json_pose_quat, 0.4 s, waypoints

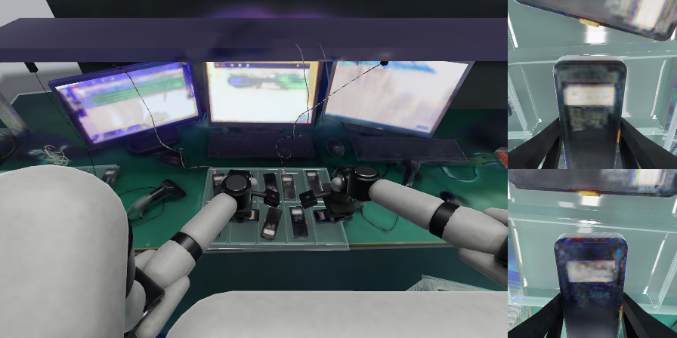R 501 -183 46, 0 -3 -100, 100 10 0, 45. L 500 97 48, 2 2 -100, -100 5 -1, 45. Base. Camera 63 61 695, 70 0 -72, 0 -100 0
{"right": {"position": [0.501, -0.183, 0.046], "rotation": [0.011, 0.671, 0.741, -0.009], "gripper": 0.045}, "left": {"position": [0.500, 0.097, 0.048], "rotation": [0.013, -0.688, 0.726, 0.003], "gripper": 0.045}, "base": [0.000, 0.000, 0.000]}

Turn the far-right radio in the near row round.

{"right": {"position": [0.502, -0.179, 0.052], "rotation": [0.008, 0.890, 0.456, 0.000], "gripper": 0.000}, "left": {"position": [0.495, 0.096, 0.046], "rotation": [0.004, -0.897, 0.442, 0.002], "gripper": 0.000}}
